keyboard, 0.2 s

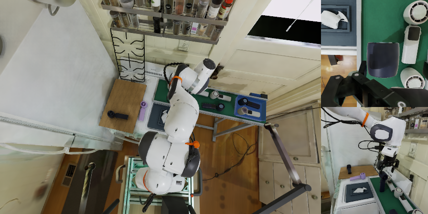R 159 921 429, -21 98 5, 22 0 98, 86. Camera 1152, -1 95 31, 100 1 0

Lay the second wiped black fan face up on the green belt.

> a1 k2 l8
